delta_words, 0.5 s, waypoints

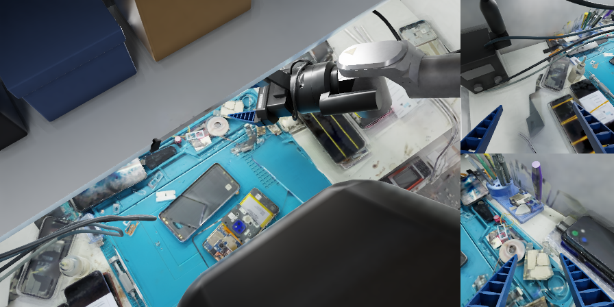R 13 754 374, -80 58 14, 17 0 99, 61. L -402 638 -136, -15 56 81, 98 1 17, 101. Camera 793, 0 95 32, 100 0 0

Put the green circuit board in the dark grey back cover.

R right 3 down 32 near 2 cw 2 close 4
